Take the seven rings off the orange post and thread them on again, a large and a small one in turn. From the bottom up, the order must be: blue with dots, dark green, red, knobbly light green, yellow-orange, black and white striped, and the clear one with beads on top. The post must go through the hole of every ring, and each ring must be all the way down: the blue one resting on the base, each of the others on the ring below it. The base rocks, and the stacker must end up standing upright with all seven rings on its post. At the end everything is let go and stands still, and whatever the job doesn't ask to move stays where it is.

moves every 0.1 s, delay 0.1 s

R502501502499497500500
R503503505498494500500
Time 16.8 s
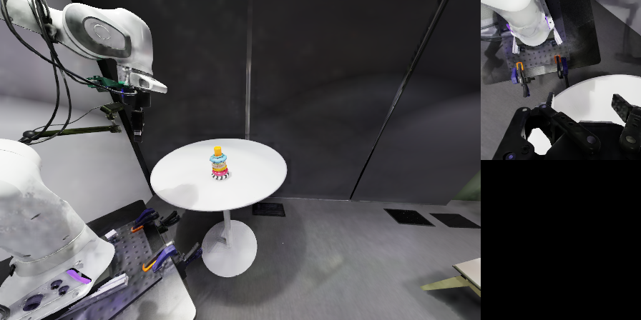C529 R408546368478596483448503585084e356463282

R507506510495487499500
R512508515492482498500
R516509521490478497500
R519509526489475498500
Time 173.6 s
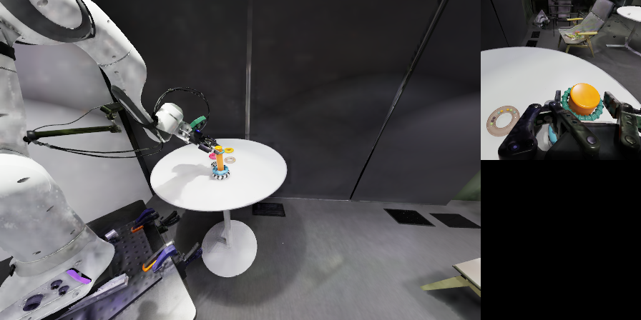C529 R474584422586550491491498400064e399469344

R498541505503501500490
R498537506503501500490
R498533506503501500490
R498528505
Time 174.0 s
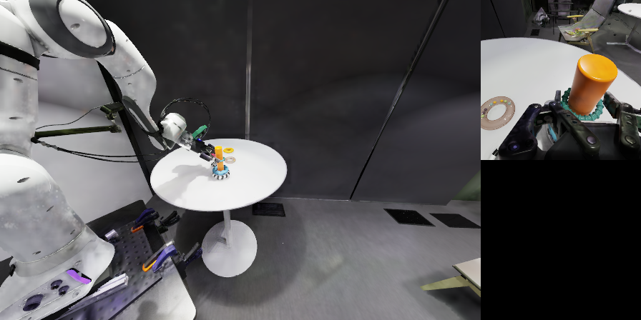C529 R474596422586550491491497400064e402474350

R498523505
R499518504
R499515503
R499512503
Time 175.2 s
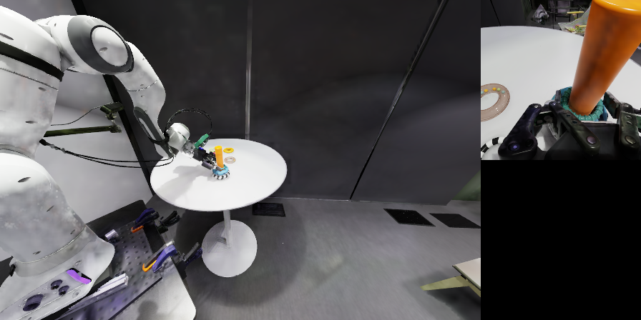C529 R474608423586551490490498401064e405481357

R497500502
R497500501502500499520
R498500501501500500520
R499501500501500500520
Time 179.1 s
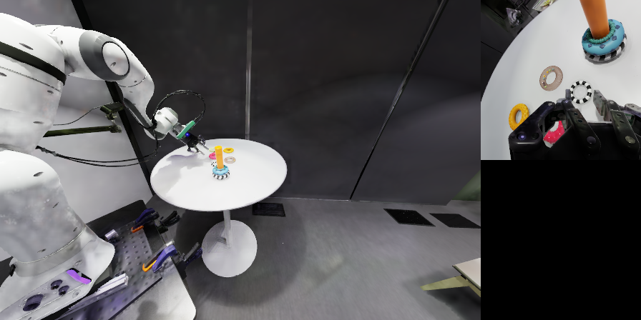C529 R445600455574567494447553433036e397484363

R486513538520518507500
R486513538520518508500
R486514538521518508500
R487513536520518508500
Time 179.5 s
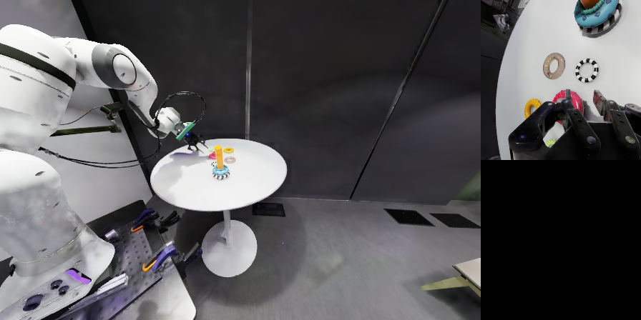C529 R441602465570571498436562455036e397489367

R490511528514514506500
R491509524512512506500
R491508522511511505500
R492507520510510505500
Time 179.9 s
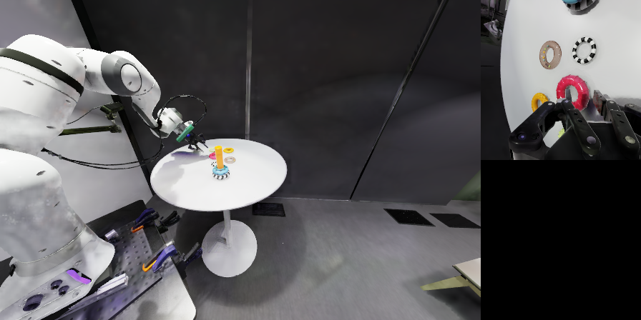C529 R439604473567574501429565474036e398493370

R492507517509509505500
R494506513506507504500
R495505511505506504500
R495505511505506504500
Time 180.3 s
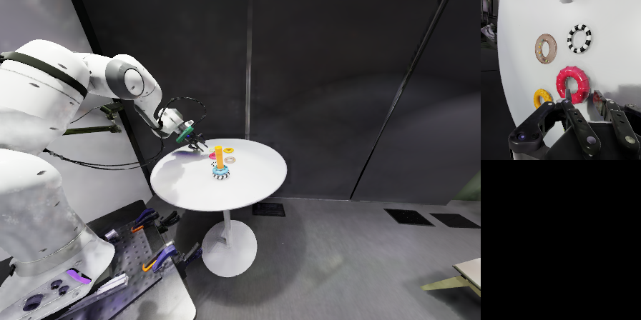C529 R438606477565576504426565484036e398496371

R494504511505506504500
R495504510504506504500
R495504509503506503500
R495504508503505503500
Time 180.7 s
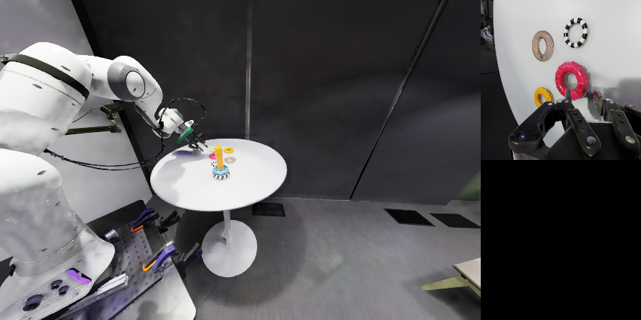C529 R437606480564576505424564490036e398497372

R496504506502504503500
R497503504501503503500
R498502503500503503500
R498502503500503502500
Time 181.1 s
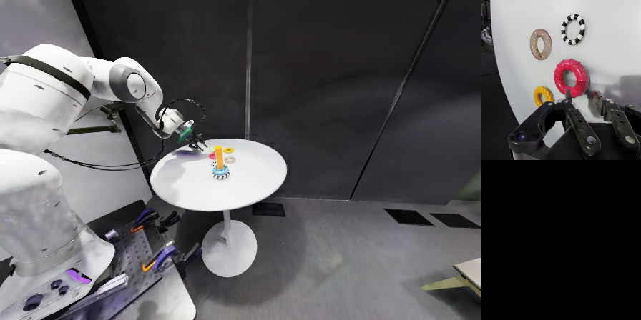C529 R437607481564577506424564492036e397498373

R497502502500503502500
R498502502
R499501501
hold
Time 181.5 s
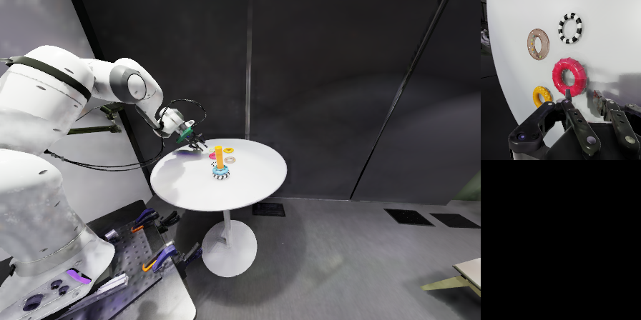C529 R436607482563578505422563495036e397499373

hold
R501499498
R500499498
hold
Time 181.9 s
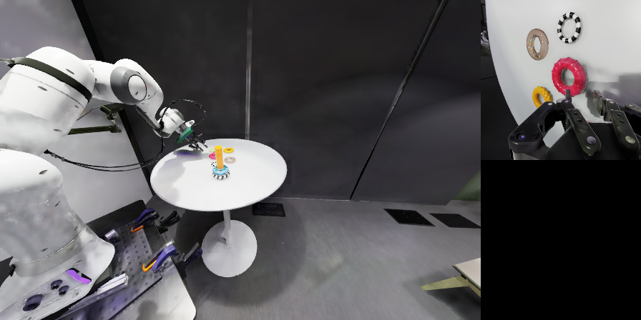C529 R436607482563578505422563495036e397499374

hold
hold
hold
hold
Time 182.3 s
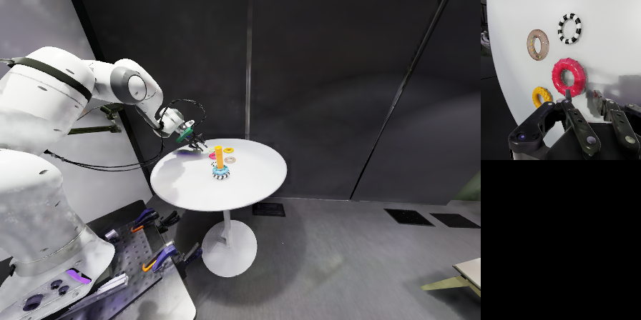C529 R436607482563578504423563495036e397500374

R505506500
R509512500
R514521500
R517527502
R514523504
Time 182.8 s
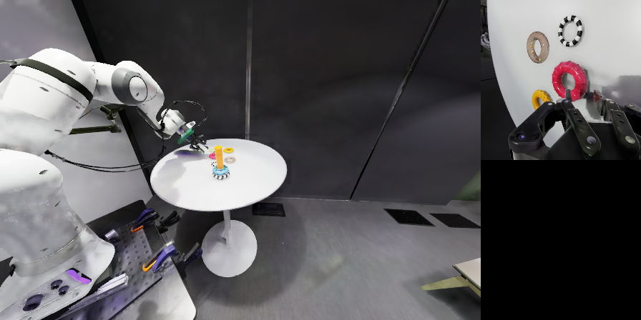C529 R438610480563577502423563494036e397501374

R512521506502498501500
R511518508502498501500
R509512508502497501500
R509511508502497501500
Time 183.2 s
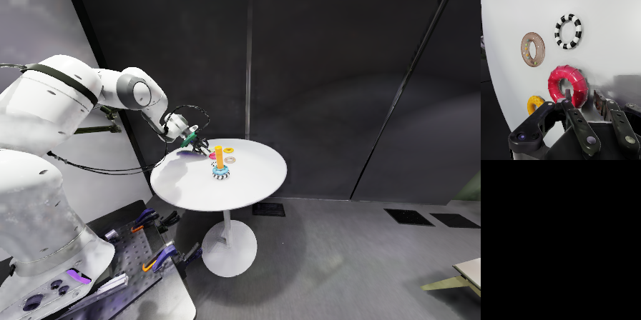C529 R441616480563578501423563494036e399505376

R509510507503498501500
R509511507503498500500
R508510507503498500500
R507510507502498500500
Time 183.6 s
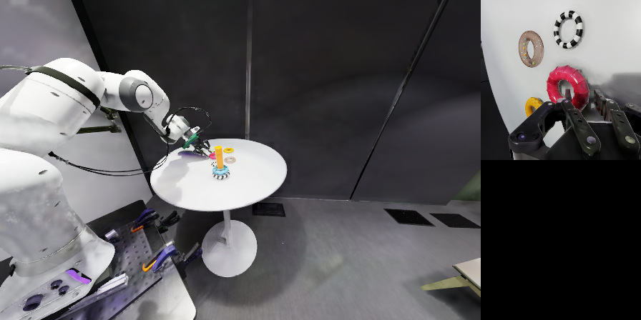C529 R443619480563578502422563494036e399507376

R506510507502498500500
R506509507503497500500
R506509506503497500500
R506507506503497500500
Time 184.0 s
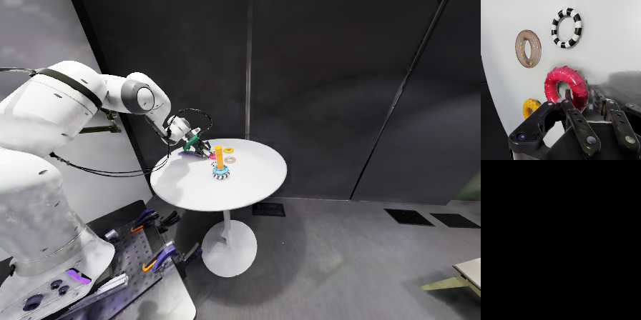C529 R444621481562578501422562494036e400508377

R505506506502498500500
R504506505502498500500
R504506505502498500500
R504506504502498500500
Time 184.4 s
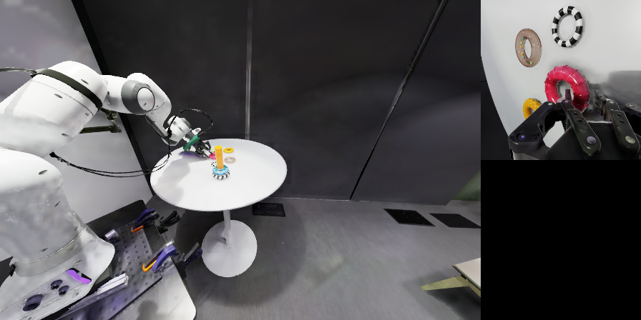C529 R444621481562578502422562494036e400509377

R503506504502498500500
R503506504502498500464
R502506502502499500464
R500505501501500501467
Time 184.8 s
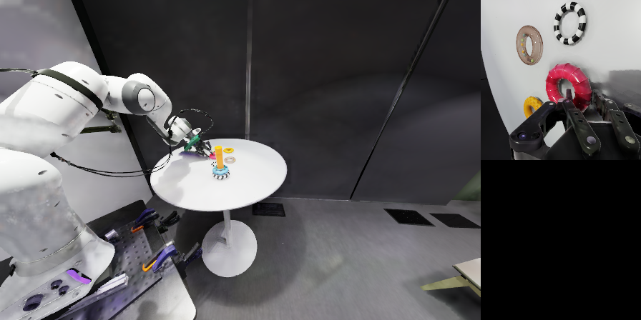C529 R445621482563578504423563493030e400509377

R499504500501500501473
R499504500501500501473
R498504500501500501473
R498504500
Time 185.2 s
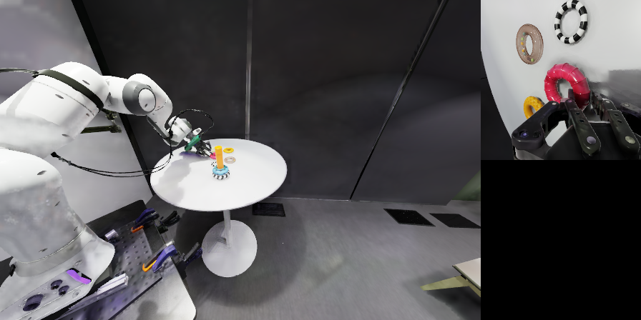C529 R446621482563578504423563493027e401509377

R498504499
R498504499
R498504499
R498504499
R498504499
R498504499
R498504499
R498504499
R498504499
R498504499
R498504499
R498494499
R498484499
R499462495
R500440491501501500490
R503421479500504500490
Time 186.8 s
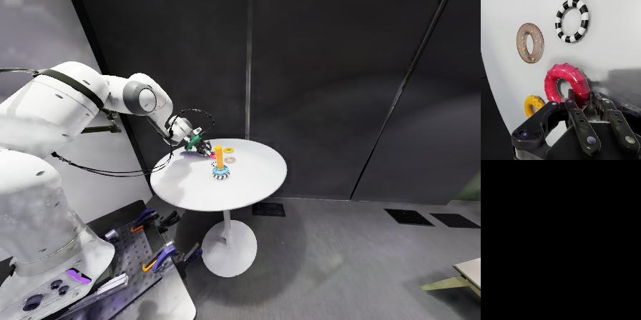C529 R446619483562578505422563494027e401508376

R501433475498504500490
R500431461497506500490
R500431452496507501490
R501425445496508501490
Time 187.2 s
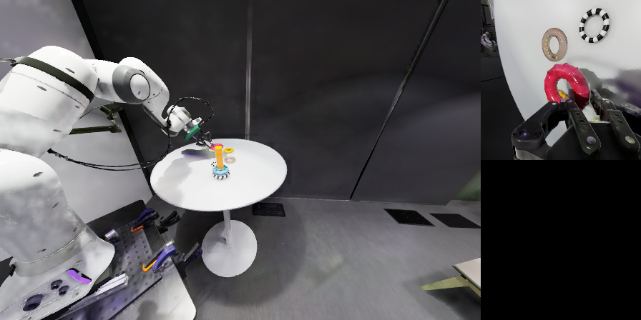C529 R449602482563577505423563499027e401498371

R499439452496506501490
R500437449496506501490
R500435445496507501490
R503435433496508501490
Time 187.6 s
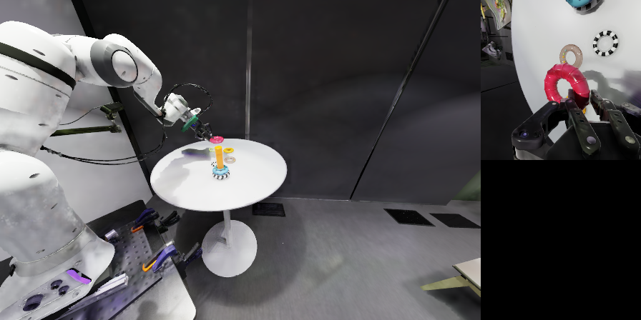C529 R452585474563577501423563504027e400486363

R500450443496506501490
R502453435496506502490
R502467432496504502490
R503476428496503502490
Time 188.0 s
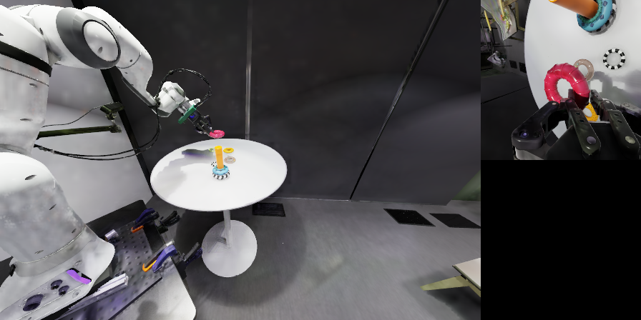C529 R455571463564577497423564508027e399476354

R504482427497502502490
R500487439
R500492440
R500495441
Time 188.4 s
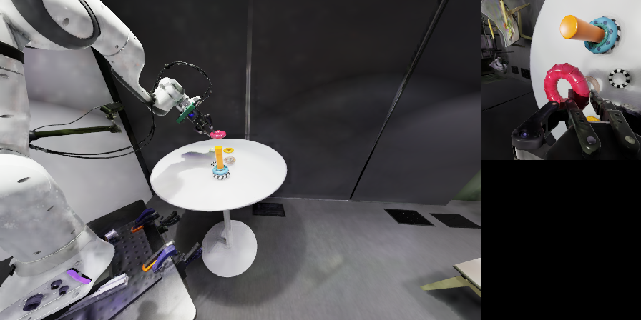C529 R459568449563577494423564508027e398469345

R501497442
R502496445
R499493457
R499492462
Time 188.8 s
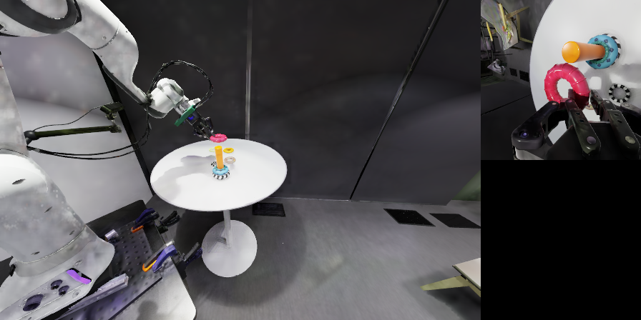C529 R461570438562578494422563508027e396465338

R498491466
R499492467
R500492469
R500492470
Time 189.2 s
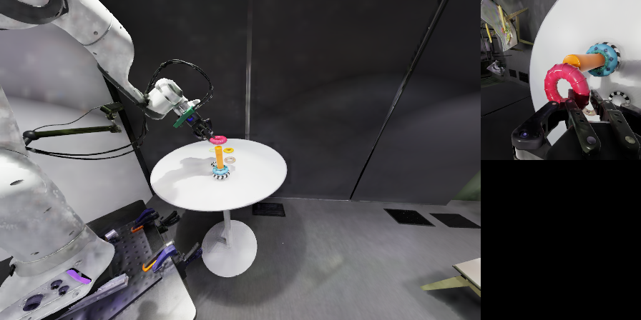C529 R462570433562578494422562508027e395463335

R500491473
R501491474
R501491474
R501491475
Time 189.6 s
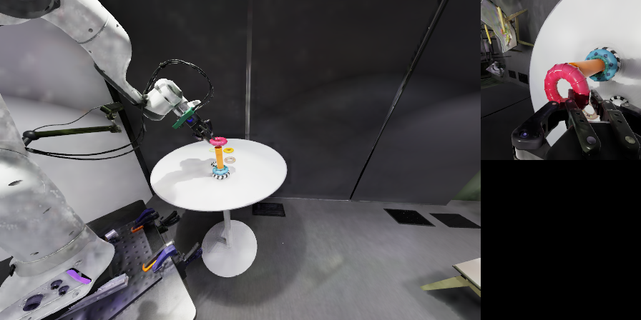C529 R462571430561579494422562509027e394462333

R500491478
R499490481
R499490483
R499490484
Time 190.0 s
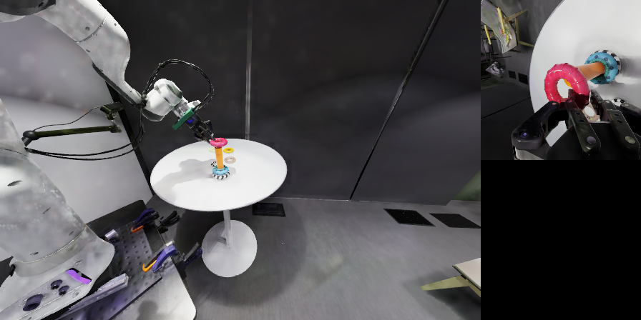C529 R462571428561579494422562509027e394462331

R499490484
R499490486
R499492490
R499494494
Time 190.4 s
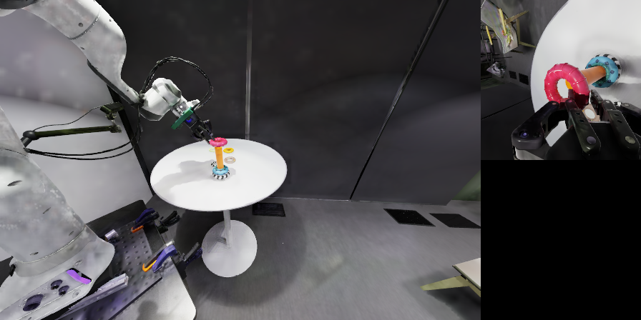C529 R463570425562578493422562508027e393461329

R499498498
hold
R500502503
R500503503
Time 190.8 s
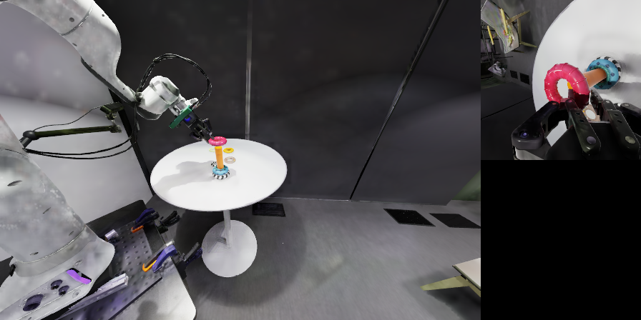C529 R462568423562578494422563508027e391460327

R500502503
R500502503
R501502503
R501502503
R501502503
R501502503
R501501503
R501500503
R501499503
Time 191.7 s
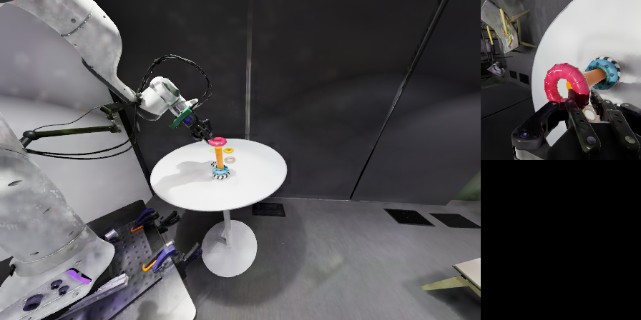C529 R462569423562578494422562508027e392460327

R501499502
hold
hold
hold
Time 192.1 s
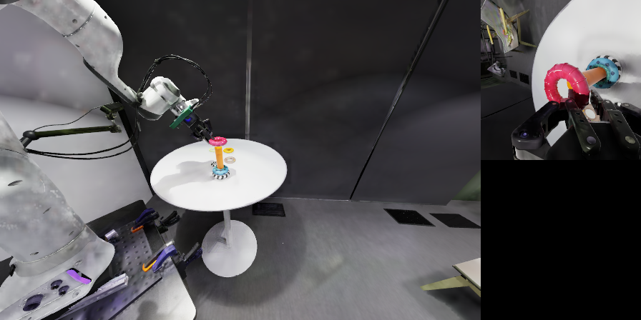C529 R462569424562578494422562508027e392460328

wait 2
R499505499
R498510498
R498516498
R499519498
R499520499
R500521499
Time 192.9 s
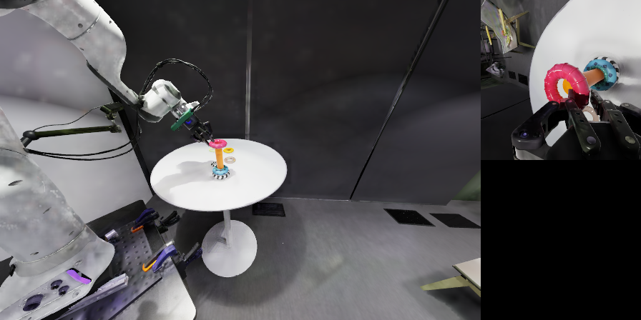C529 R462573424562578493422562507027e393461329

R500521499
R499521499
R499530499
R498539500
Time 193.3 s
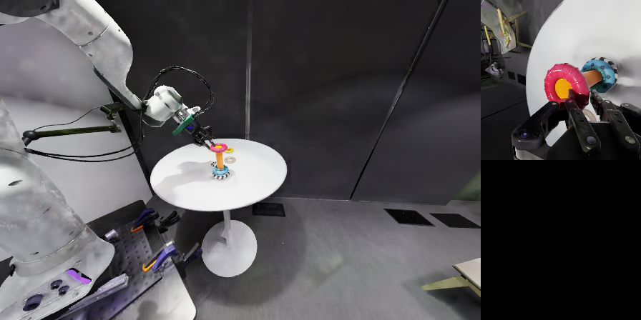C529 R462579424562578493422562507027e395463333

R498533499
R497536499
R498534500
R498532501
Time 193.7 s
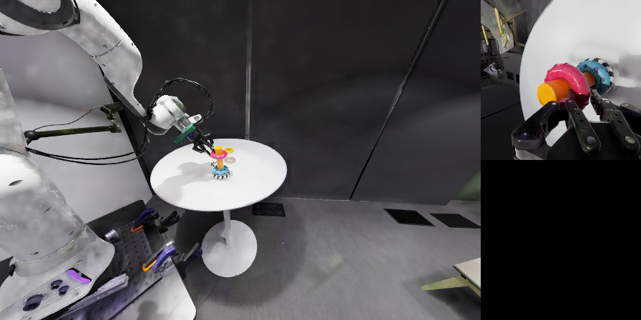C529 R462589424562578492422562507027e398465338

R499527501
R500523502
R500518503
R500515503
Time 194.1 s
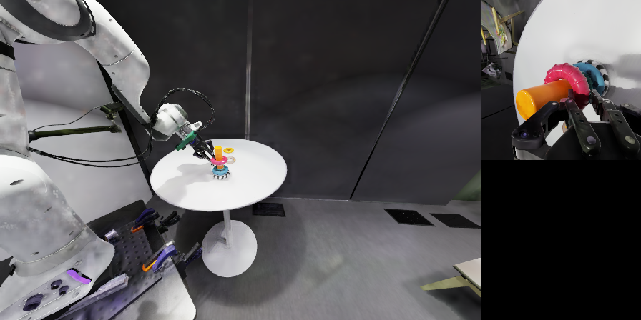C529 R462597423562578492422562507027e400468342

R500513503
R500511503
R500509503
R499509503
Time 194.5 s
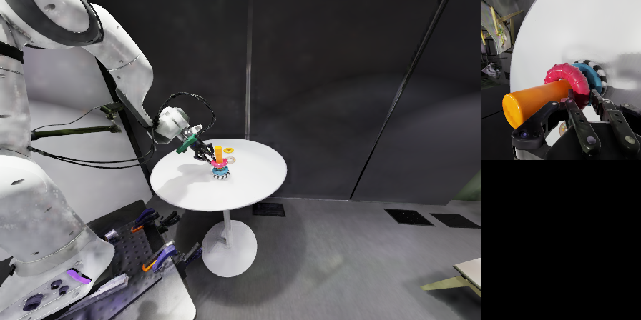C529 R462601423562578492422562507027e402470344

R499509503
R499508503
R499506502
R500504502
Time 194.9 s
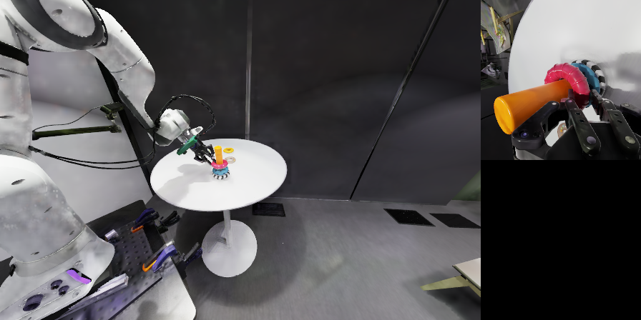C529 R462603424562578492422562507027e402471345

R500502502
R500501502
R499501502502500499514
R499501502502500499507
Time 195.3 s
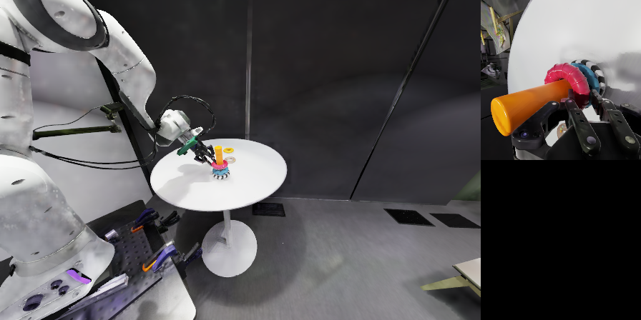C529 R462604424562578492422562507027e402471346

R499501501501500500507
hold
hold
hold
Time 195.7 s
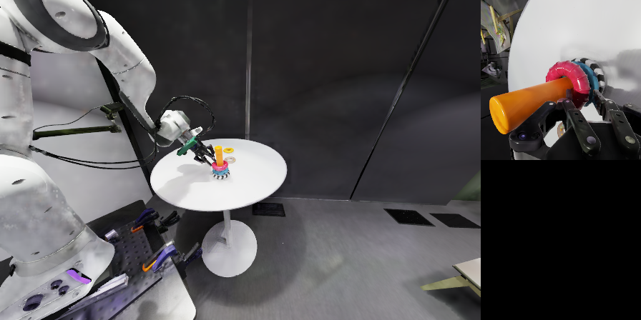C529 R462604424562578493422563507033e402471346

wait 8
R494492500
R489484500
R479473506499498499540
R470463512498497499540
R471467517492492497540
R475476520487487495540
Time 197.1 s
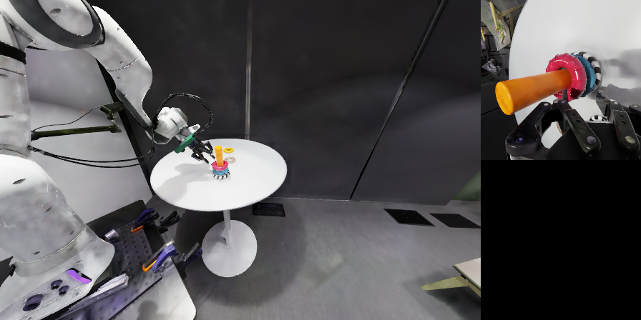C529 R457600428563578496423563505049e400470345

R481488526483483494531
R485497532481482493523
R488502538481481492515
R489506543481480492507
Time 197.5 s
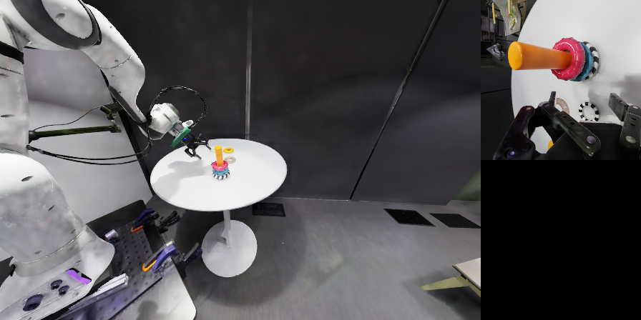C529 R451595435568573496427567484081e397470347

R490507545481480492500
R490507546481480491500
R491505547481480491500
R490505547481480491500
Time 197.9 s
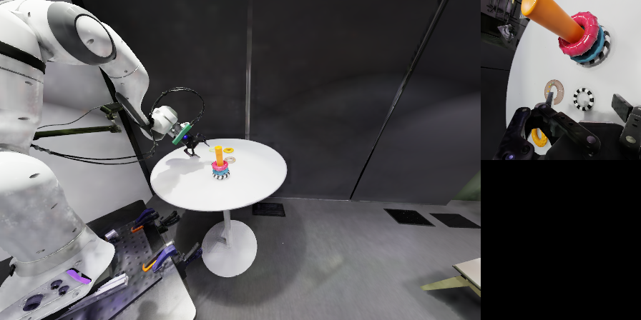C529 R447597447574568499438567458084e397477355

R490505547481480491500
R491505547481480491500
R491505547481480491500
R491505547481480491500
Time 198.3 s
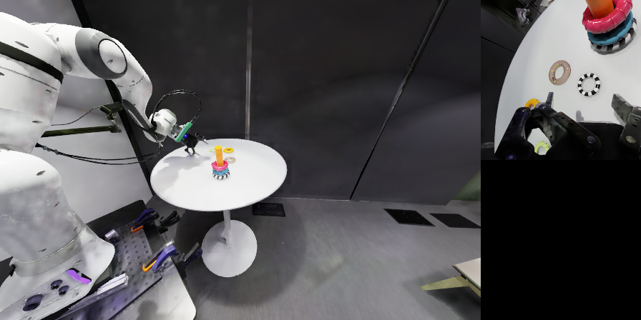C529 R443600459578562504455561435084e395484363

R491505547481480491500
R491505547482480491500
R492505547482480491500
R492505547482480491500
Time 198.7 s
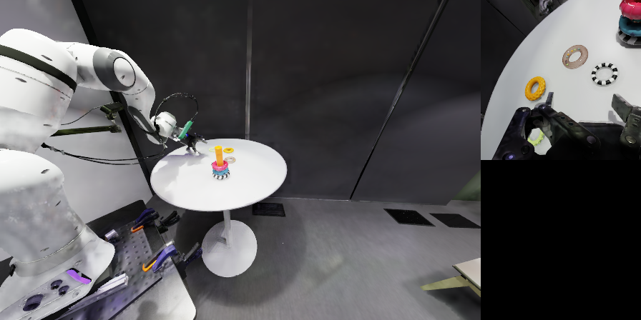C529 R440602471581558512476551417084e394491369

R493505547482481490500
R493505548482481490500
R493505548482480490500
R493506548482480491500
